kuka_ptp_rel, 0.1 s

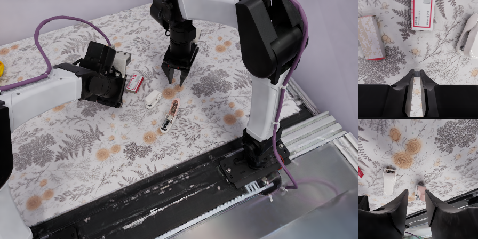R joints 14 105 80 -65 0 58, 302 -194 89, 2 -1 -100, -68 -73 -1, 31. L joints -43 115 78 -23 1 -3, 333 -6 39, 38 -33 -86, -66 -75 0, 11. Camera -124 -12 690, 43 -19 -88, -41 -91 0

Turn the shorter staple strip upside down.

R: GRIP(32.0)
L: PTP_REL {A1 -0.06, A2 2.68, A3 4.94, A4 -6.13, A5 -0.06, A6 0.26}
L: GRIP(5.2)
